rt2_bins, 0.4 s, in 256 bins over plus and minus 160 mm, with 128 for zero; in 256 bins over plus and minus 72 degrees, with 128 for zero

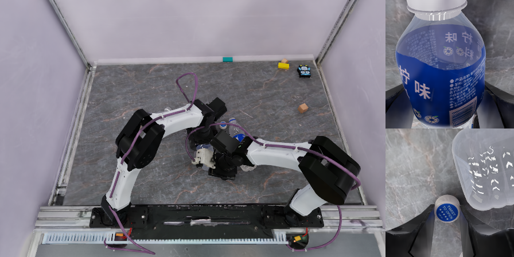R 159 -71 20, 1 38 -93, 100 -8 -2, 29. L 275 0 23, 15 2 -99, 20 -98 1, 63. Camera -167 14 948, 49 3 -87, 0 -100 -3

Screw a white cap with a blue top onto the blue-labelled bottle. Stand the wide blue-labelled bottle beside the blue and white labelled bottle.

0 172 98 203 129 115 150 255 185 94 183 115 84 104 187
